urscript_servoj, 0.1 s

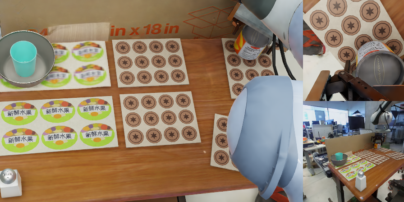R joints -12 58 -10 -71 9 128 12, 712 -238 30, -1 -1 -100, 57 82 -1, 82. Camera 159 196 861, 43 -20 -88, -8 -98 19
servoj([-0.2052, 1.0126, -0.1676, -1.2321, 0.1529, 2.2369, 0.2077])
rq_move(16)

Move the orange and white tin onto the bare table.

servoj([-0.2120, 1.0142, -0.1612, -1.2233, 0.1573, 2.2243, 0.2032])
rq_move(136)
